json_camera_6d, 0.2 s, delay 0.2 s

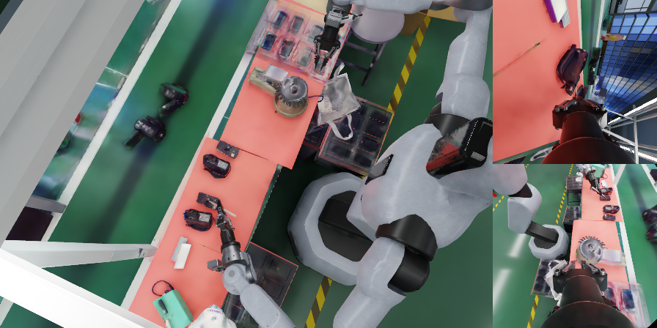R 261 -347 1297, -13 64 76, -95 -29 8, 17. L -100 142 1326, -25 -79 56, -35 -47 -81, 5. Camera 1365, 0 -23 -97
{"right": {"position": [0.261, -0.347, 1.297], "rotation": [-0.265, 0.711, -0.651, -0.955, -0.287, 0.075], "gripper": 0.017}, "left": {"position": [-0.100, 0.142, 1.326], "rotation": [-0.903, 0.399, 0.158, -0.348, -0.466, -0.814], "gripper": 0.005}}

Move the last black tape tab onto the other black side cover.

{"right": {"position": [0.261, -0.348, 1.297], "rotation": [-0.266, 0.711, -0.651, -0.955, -0.288, 0.075], "gripper": 0.018}, "left": {"position": [-0.101, 0.147, 1.331], "rotation": [-0.903, 0.399, 0.160, -0.351, -0.469, -0.810], "gripper": 0.004}}
